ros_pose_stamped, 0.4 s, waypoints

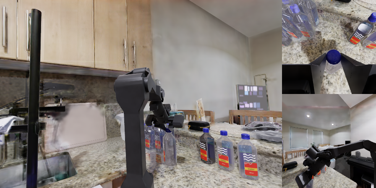R 353 233 191, 63 25 -73, 38 -93 1, 27. Camera -161 -269 344, 57 82 5, 82 -57 -4
pose: {position: {x: 0.3525, y: 0.2335, z: 0.1914}, orientation: {x: -0.914, y: -0.180, z: -0.358, w: 0.066}}
gripper: {position: 0.0269}

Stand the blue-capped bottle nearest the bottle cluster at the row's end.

pose: {position: {x: 0.3545, y: 0.2256, z: 0.1949}, orientation: {x: -0.913, y: -0.180, z: -0.360, w: 0.068}}
gripper: {position: 0.0184}
